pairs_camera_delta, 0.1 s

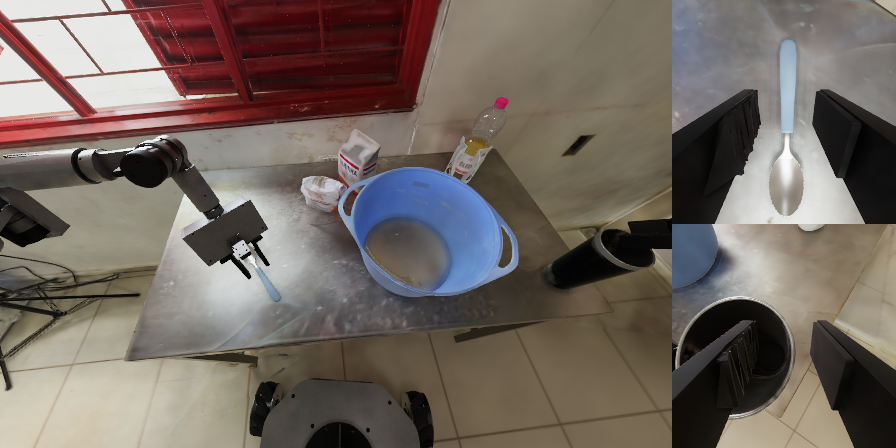R 597 21 451, -36 9 93, 80 -49 36, 41. L -197 103 554, 28 76 59, -77 55 -33, 41. Base. Head 3 57. Camera 579, -2 -54 -84

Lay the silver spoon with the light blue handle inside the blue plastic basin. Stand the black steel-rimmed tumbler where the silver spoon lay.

R: position x=+0 y=+6 z=+10 rotation rx=+0.0 ry=+0.0 rz=+0.1 grip=-1 | L: position x=-2 y=+5 z=+7 rotation rx=+0.0 ry=-0.2 rz=+0.2 grip=-2
